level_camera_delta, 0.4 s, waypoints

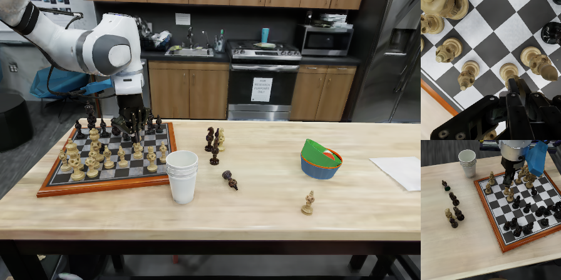R -219 394 694, 0 100 0, 48 0 88, 8. Camera 481, 1 49 87, 100 -3 0

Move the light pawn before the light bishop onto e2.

R503476472500500500492
